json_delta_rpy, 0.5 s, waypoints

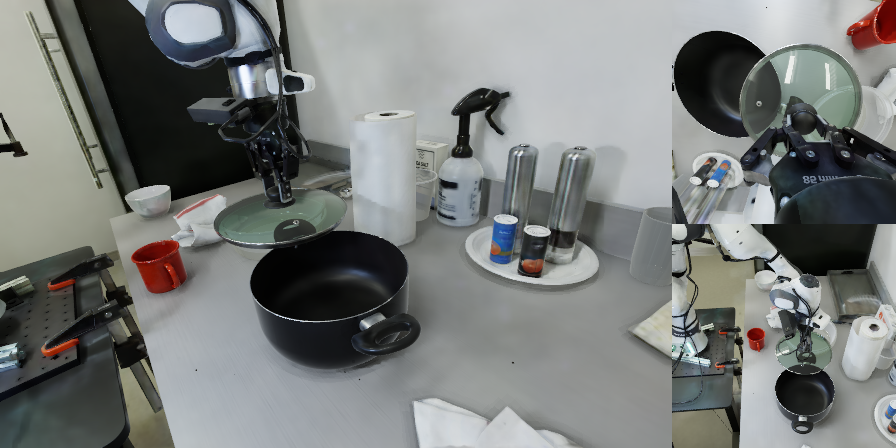R 507 -138 184, -1 1 -100, -12 99 1, 46. Camera 256 -669 390, 52 74 -44, 79 -61 -9

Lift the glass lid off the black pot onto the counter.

{"arm": {"position": {"x": 32.7, "y": 224.3, "z": 5.8}, "rotation": {"roll": -0.7, "pitch": -0.6, "yaw": -1.4}, "grip": 0.07}}
